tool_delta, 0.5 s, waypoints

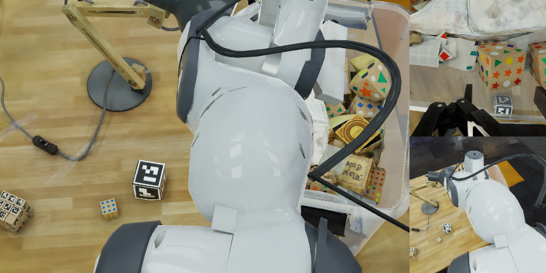R 102 946 586, -5 100 7, -15 6 -99, 76. Camera 1237, 0 87 49, 100 0 0

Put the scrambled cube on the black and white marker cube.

R505498534495503501501
